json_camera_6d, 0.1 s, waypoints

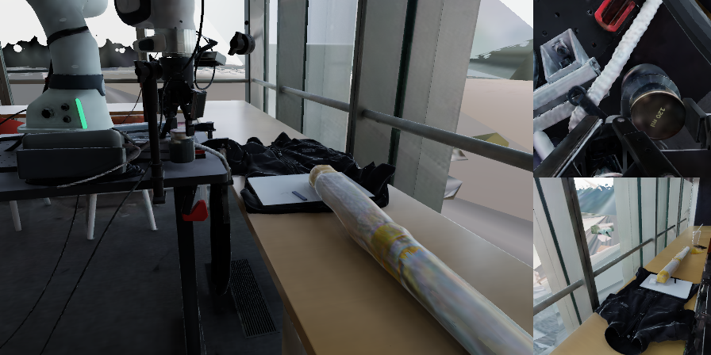R -198 -109 818, -1 94 33, 85 18 -49, 49. Camera 357, 1 -95 -32
{"arm": {"position": [-0.198, -0.109, 0.818], "rotation": [0.526, -0.277, 0.804, 0.850, 0.181, -0.494], "gripper": 0.049}}

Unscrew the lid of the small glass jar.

{"arm": {"position": [-0.198, -0.110, 0.818], "rotation": [0.525, -0.271, 0.807, 0.851, 0.182, -0.493], "gripper": 0.009}}
